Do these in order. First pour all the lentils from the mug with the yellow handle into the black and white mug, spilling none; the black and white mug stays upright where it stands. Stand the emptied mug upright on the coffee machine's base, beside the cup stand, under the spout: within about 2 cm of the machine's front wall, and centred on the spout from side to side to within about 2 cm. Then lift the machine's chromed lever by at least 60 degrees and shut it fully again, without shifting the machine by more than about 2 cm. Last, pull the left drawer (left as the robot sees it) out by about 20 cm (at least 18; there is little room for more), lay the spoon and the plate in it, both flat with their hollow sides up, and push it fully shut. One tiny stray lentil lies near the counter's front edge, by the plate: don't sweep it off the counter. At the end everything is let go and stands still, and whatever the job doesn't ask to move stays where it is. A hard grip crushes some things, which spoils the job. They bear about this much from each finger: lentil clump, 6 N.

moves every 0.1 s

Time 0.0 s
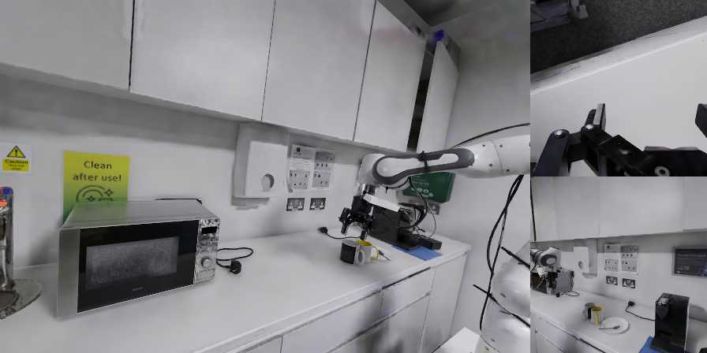C506 R596575453483597484406479475088e698493385

R507501507501497503500
R514502515502495506500
R529505530505489512500
R543506541507485517500
R555507549510481521500
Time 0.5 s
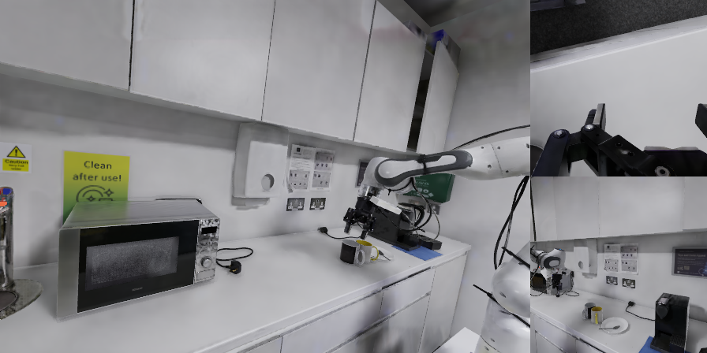C506 R603577463474596486411471464088e700493386

R561507552513479523500
R562508551516479523500
R561508549518479522500
R559509547520479521500
R556508546522479520500
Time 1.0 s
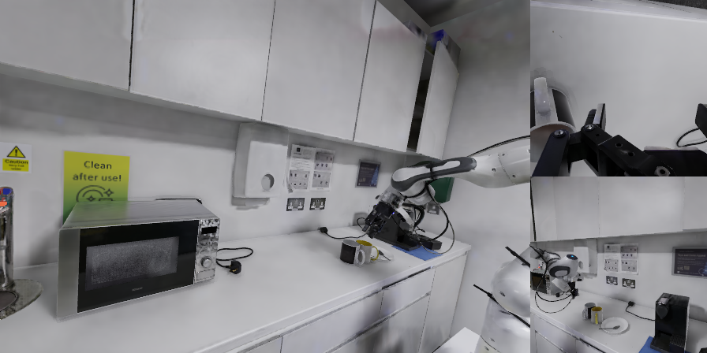C506 R626581485452588493434459437088e709494385

R554509546523479518500
R552509546524480517500
R550509546526481515500
R548511547526482514500
R546513547527483512500
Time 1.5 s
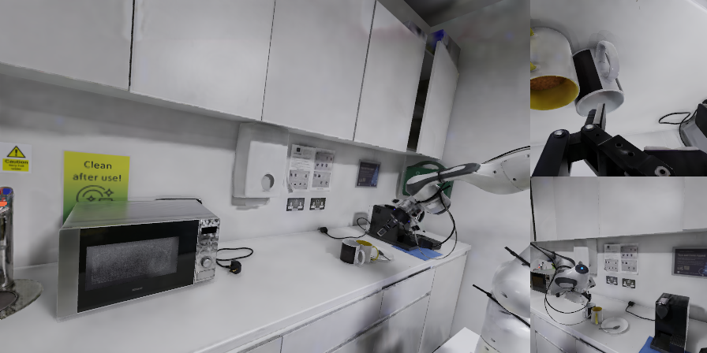C506 R648585502435576505459471413088e714494390

R545513549528484510500
R541511547527486508500
R537509544526488506500
R525506534519490503500
R516503525514492502500
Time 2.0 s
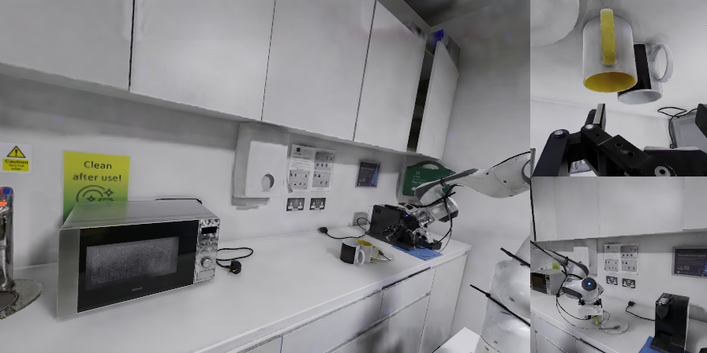C506 R663590516426566516474494404088e714494399

R506499516508494501500
R500497510505496501500
R498496506503497501500
R498496504502498501500
R499496504502498501500
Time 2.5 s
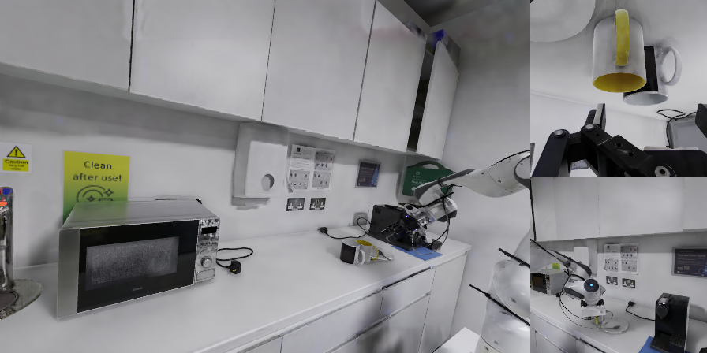C506 R664590518426565517476498403088e713494401

R500496504502498501500
R500497503
R500498502
hold
hold
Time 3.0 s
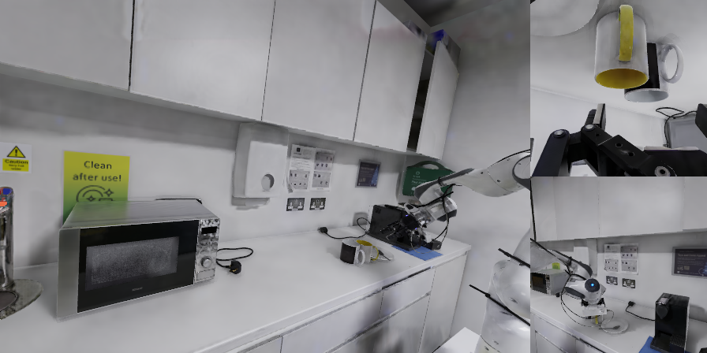C506 R664589519425565517478500402088e712494402

hold
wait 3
R500507506500497498500
R499515511500495496500
R499529522499490492500
R498540531498486488500
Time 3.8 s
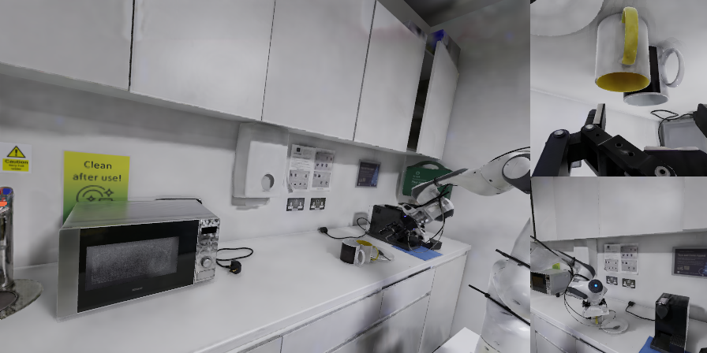C506 R664592521425565512484501401088e707494408

R491545530498487488500
R484547527498490488500
R482540519498494491500
R485529511498497494500
R493515506499499497500
